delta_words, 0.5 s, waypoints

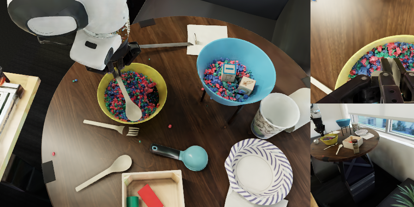R -96 572 376, -4 99 10, 92 -1 40, 9. Camera 668, 0 89 45, 100 0 0

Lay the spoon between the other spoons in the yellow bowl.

R up 11 away 12 tipaway 1 cw 2 tipleft 1 close 9
